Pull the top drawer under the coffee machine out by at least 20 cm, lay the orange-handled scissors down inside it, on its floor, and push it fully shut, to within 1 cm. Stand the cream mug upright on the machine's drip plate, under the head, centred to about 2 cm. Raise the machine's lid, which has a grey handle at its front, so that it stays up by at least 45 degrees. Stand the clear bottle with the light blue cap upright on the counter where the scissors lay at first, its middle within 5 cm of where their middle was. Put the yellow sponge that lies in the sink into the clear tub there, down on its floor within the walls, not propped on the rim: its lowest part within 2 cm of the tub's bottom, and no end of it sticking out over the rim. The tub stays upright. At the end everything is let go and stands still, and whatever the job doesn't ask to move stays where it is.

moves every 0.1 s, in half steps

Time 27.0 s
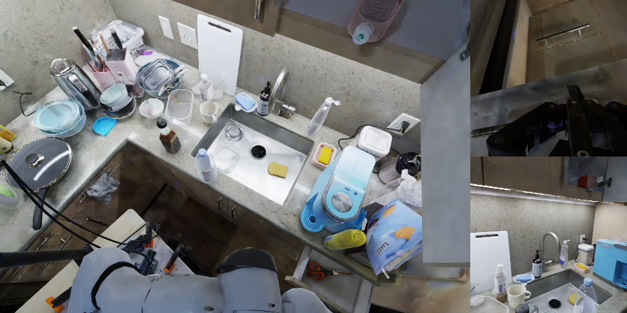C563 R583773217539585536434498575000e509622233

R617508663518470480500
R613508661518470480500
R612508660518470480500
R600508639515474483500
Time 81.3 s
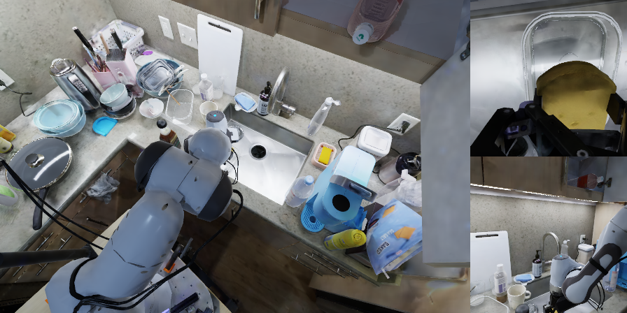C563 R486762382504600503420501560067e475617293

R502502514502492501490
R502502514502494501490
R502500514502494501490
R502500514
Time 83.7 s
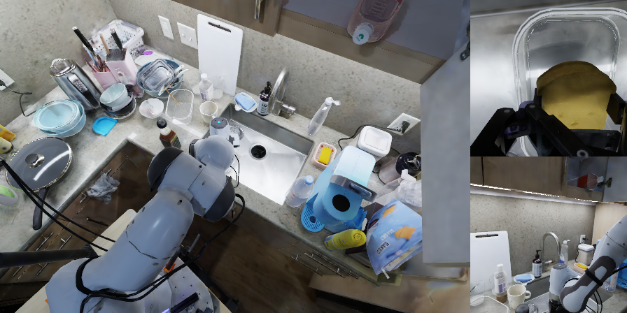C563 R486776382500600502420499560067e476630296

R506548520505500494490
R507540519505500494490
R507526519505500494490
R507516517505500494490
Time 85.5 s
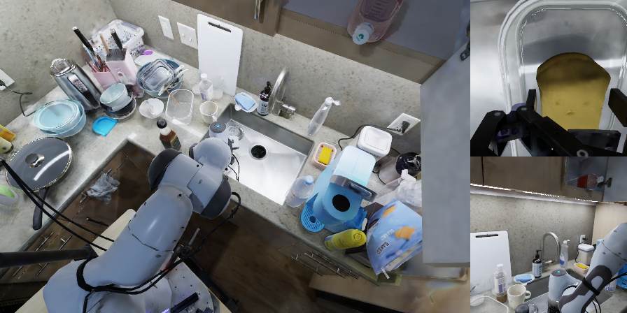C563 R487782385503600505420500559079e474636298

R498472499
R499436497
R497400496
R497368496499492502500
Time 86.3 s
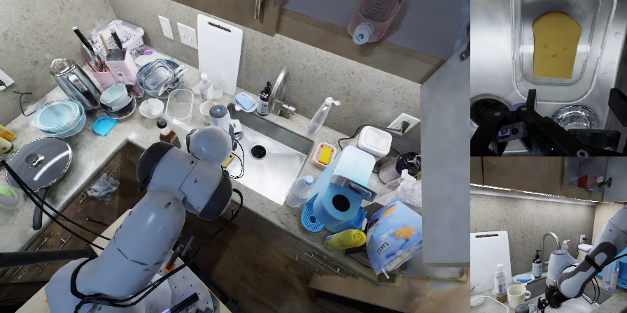C563 R490755394504599514413496549078e475619293

R506382520518430500494
R500390527522424500485
R495394533525420499490
R483400532528420498486
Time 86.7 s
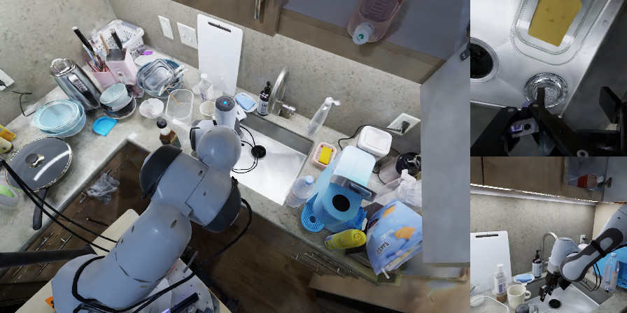C563 R491739401497597526402493516062e481613287

R474404532528418498494
R462410528530418497493
R456414528530418497500
R455424525529424499500
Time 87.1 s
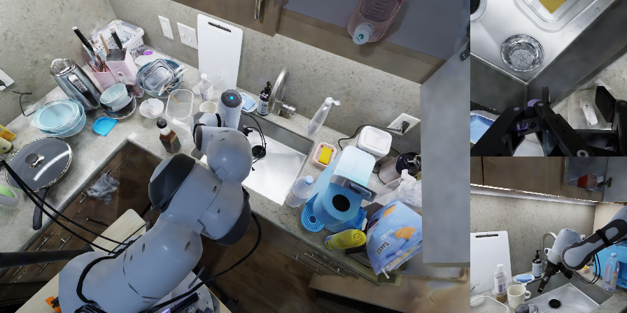C563 R487725407486592536403494477054e486612280

R456434523528430498500
R464452516521444499500
R472464508516456499500
R481478502509470500500
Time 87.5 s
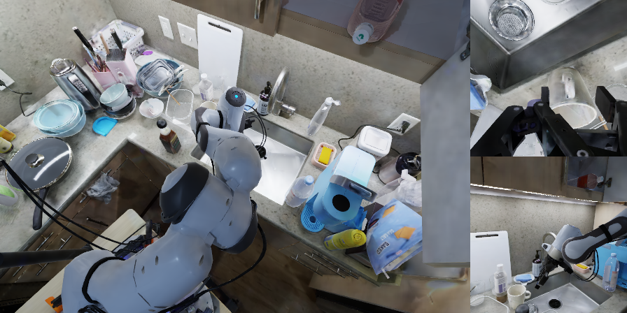C563 R483718410478588542411499455054e491614277

R487486498504480500500
R493490497503486499500
R493490497501488498500
R495488497501490498500
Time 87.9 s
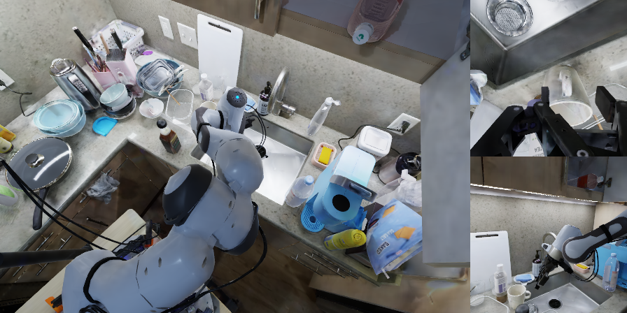C563 R482718410476588542413499452054e492615276

R495488497501490498500
R497490496500492500500
R501494498
hold
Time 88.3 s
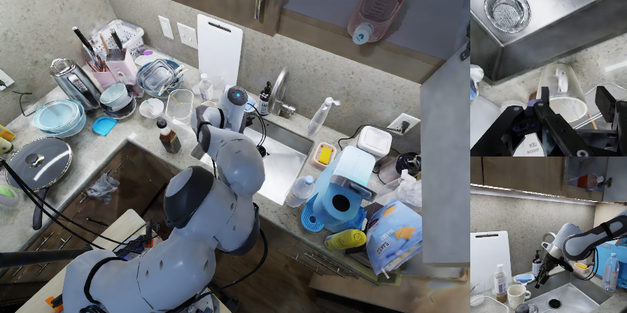C563 R482716410474587541414499448054e492615275

hold
hold
hold
hold
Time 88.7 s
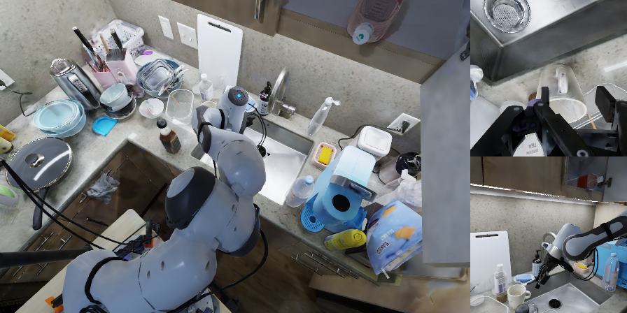C563 R482717410474587541415499448054e492615275

hold
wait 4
R495514506
R491528514
R484558528
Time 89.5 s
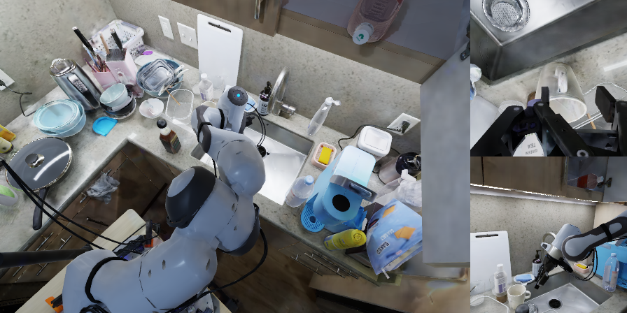C563 R481718411474587541415499448054e492617276

R480588541
R479588552501502498484
R479578558504504497484
R486548557504504497482
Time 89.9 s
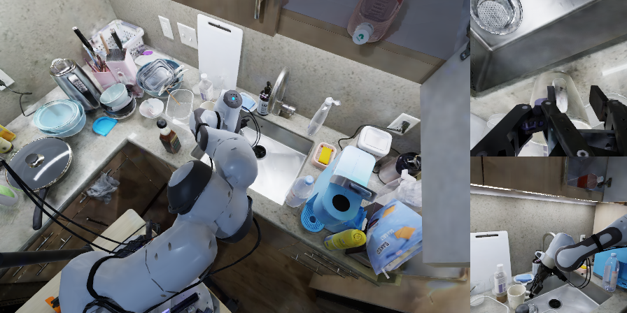C563 R475730416473588539416497447040e489625283

R493526552505504498492
R504508538504506495495
R513502524504506497500
R514500513502504496500
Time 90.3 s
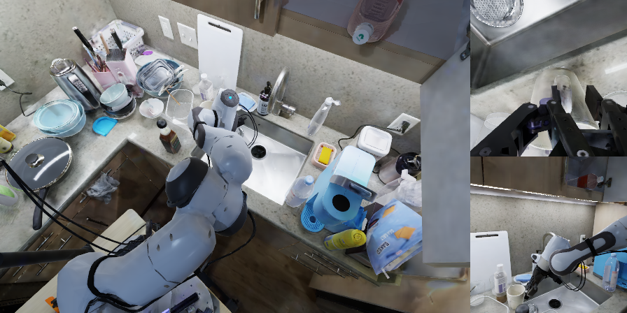C563 R474732420473588540415498447033e487629287

R514500509
R510500507502504496467
R508502506501504498467
R505502504501504498470
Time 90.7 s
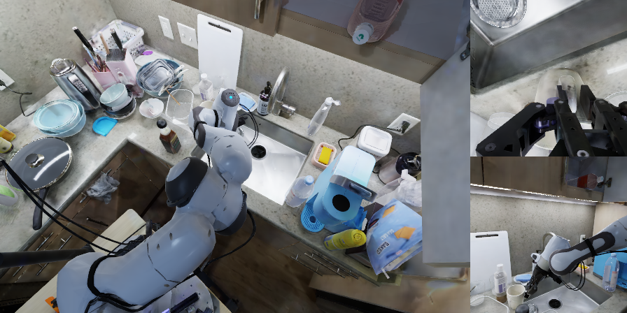C563 R475732421474588540415499447017e487629287

R505500504501504498479
R501498503503502499488
R501498503502502501491
R504486495500502500491
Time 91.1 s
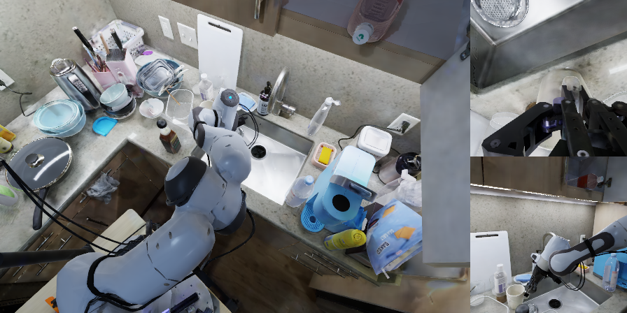C563 R475732421475588541415500448009e486629288

R505476489500502500491
R513448477
R519420465
R517414459
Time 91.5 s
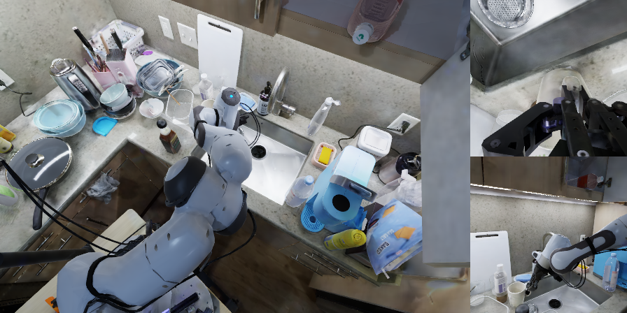C563 R478729421476588542414501449009e487627287

R509416458
R497438461
R485460466497496505491
R480476473497496505491
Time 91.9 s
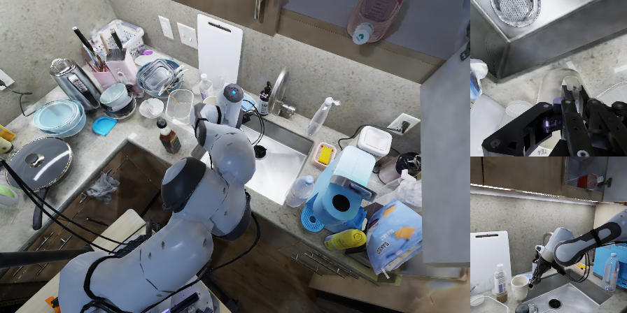C563 R481722419478588542414502450009e488621283

R478482476497496505491
R481480480497496505491
R485478481499498506491
R490478484
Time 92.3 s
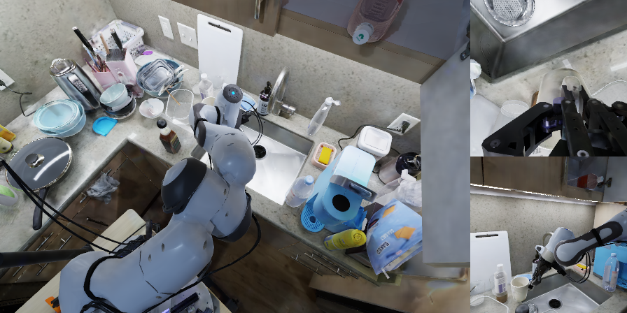C563 R479721417476587542414501449009e488620282

R495484487
R498492490
R497498496
hold
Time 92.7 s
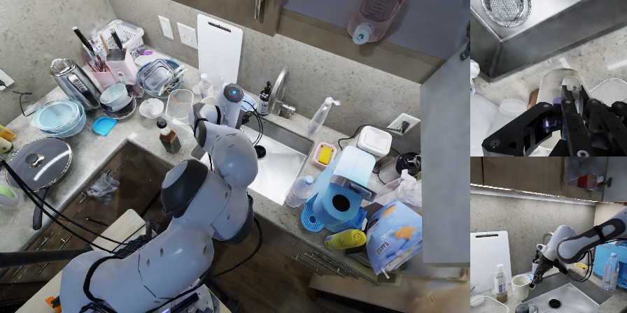C563 R479719415475588541414499449009e489618281

R498504504
R500502504
R502502505
R502502505
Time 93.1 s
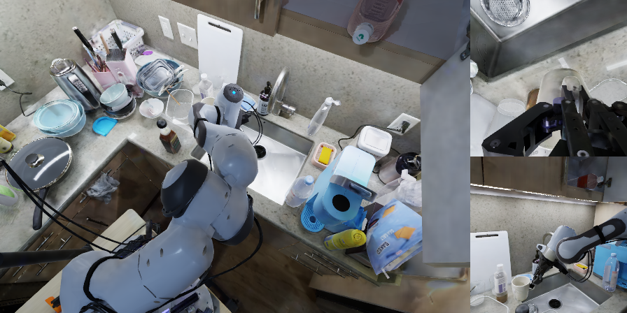C563 R478719415475587541414499449009e489618280

R502502505
R502502505
R502502505
R502502505
R507502490500504500491
R511502477500508500491
R526502433500520500491
R539500390500530500491
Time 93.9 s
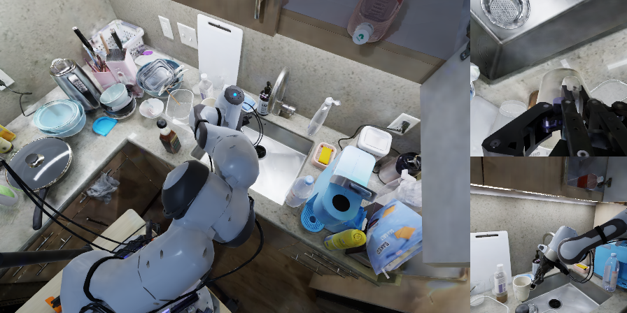C563 R480720413475587543413499451009e490616278

R550498344499542497491
R558494310497550496491
R557490290495554496491
R550486280495556496491
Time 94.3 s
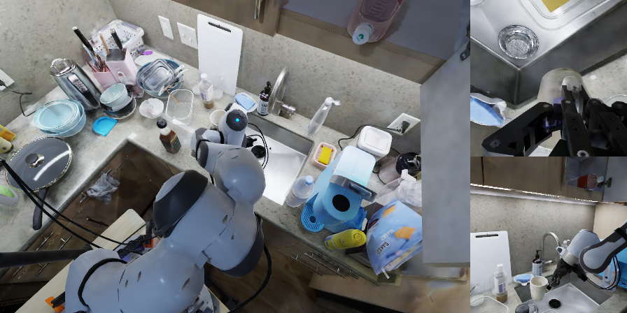C563 R490721392485586548404499472009e491603267

R545482277495556496491
R541480280496558498491
R541478285496558498491
R544478288498558499491
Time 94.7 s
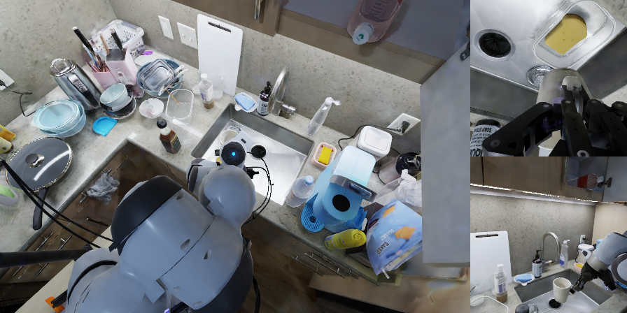C563 R498721363498587549400499497009e483587257

R548478294498556499491
R552480299501556498491
R556484305501554498491
R559486309503552499491
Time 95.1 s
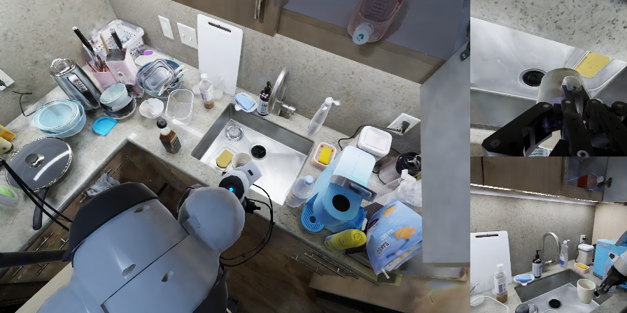C563 R509721335511588546403500523009e476578250

R562490317502552501491
R564492320504550502491
R571492325504552500491
R573492331506552501491
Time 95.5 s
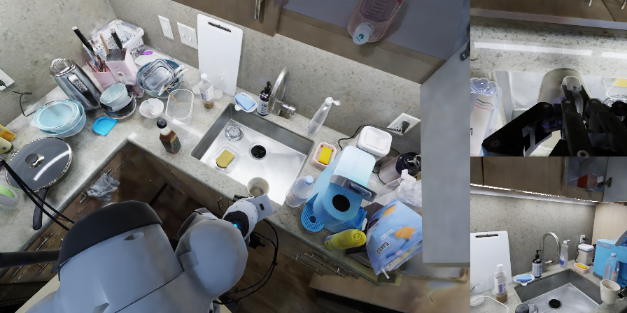C563 R522722307522588541411501546009e474575242

R578490338506554501491
R584488348506556501491
R598480361507560499491
R610474373507564499491
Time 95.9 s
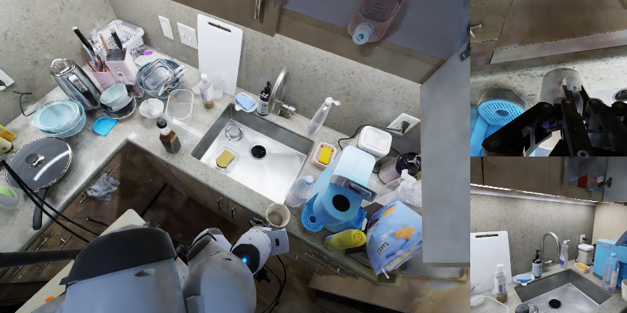C563 R537722283533589533427501568009e475575235

R624466400507568499491
R634464420505568498491
R620470467504556500491
R604478506504544500491
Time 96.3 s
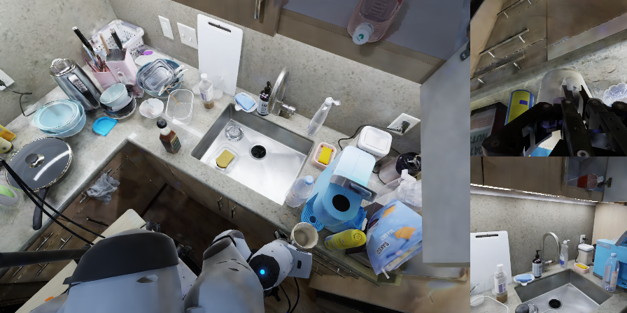C563 R557718270543588522451502587009e475575235

R578488551504528502491
R557500574504516502491
R545512577504510502491
R541520566504508502491
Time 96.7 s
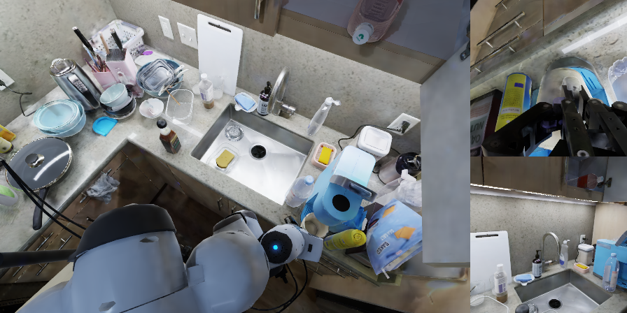C563 R565716281544587520457501590009e476576243

R539526548504508502491
R539526534502508501491
R534526525502506501491
R532524522502506501491
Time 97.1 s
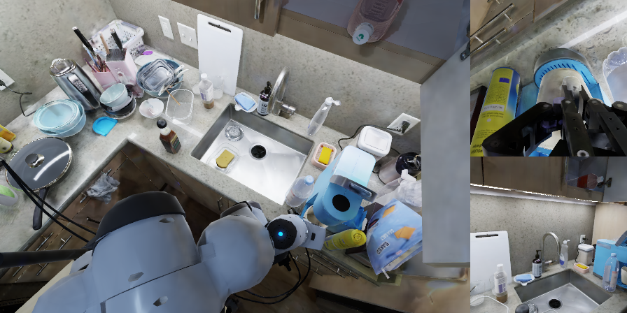C563 R569719288544587521458500591009e479580247

R524518514502506501491
R518512504502506501491
R512508497501506503491
R510506494499506502491
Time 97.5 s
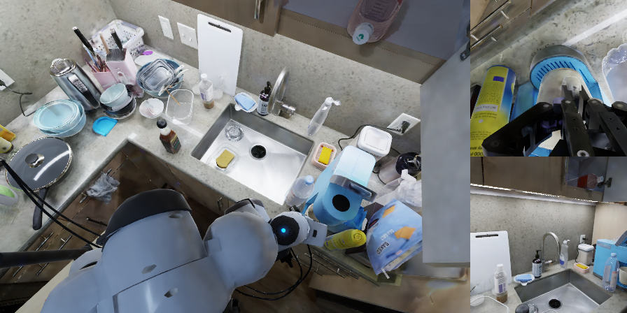C563 R570720289544587521457500590009e480581249

R508504493500506500491
R505504494502506501491
R504504495
R504504497
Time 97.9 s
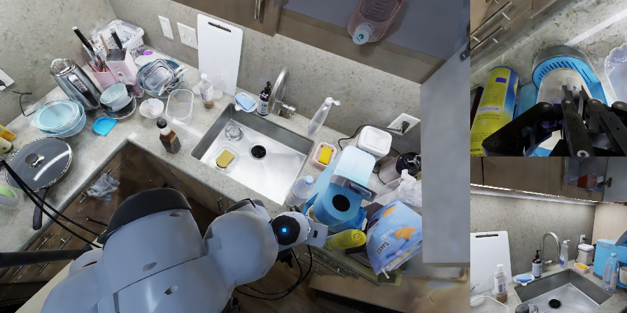C563 R571720289544588520460500591009e480581249

R504502497
hold
hold
hold
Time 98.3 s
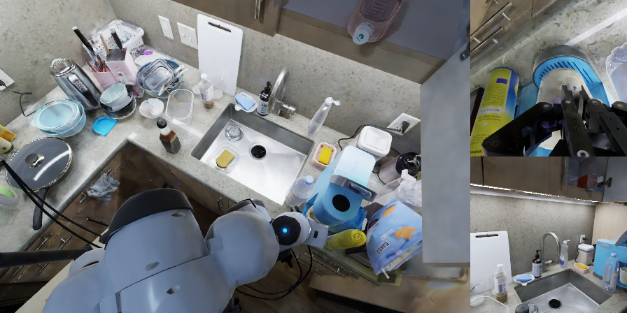C563 R571721289544588520460499592009e481582249

hold
hold
hold
hold
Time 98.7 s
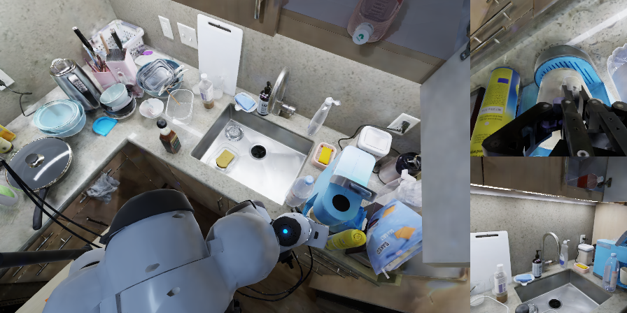C563 R572721288544588520460499592009e481582249

R498500504
R498500504
R500500509
R502502514
R503506517
R503510517
R502512514
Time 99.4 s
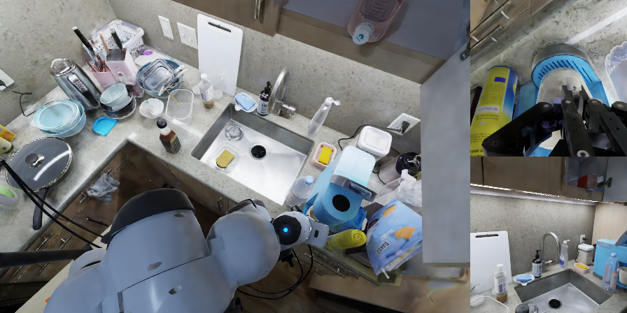C563 R572721290544587520460499591009e481582249

R502514510
R501510507
R502506505
R502504505
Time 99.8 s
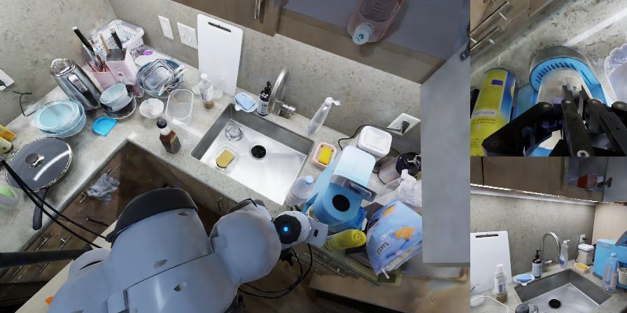C563 R572722290543588520460499591009e482583250

R503502504
R503502504499502497528
R503502504498502499528
R502502501498502499526
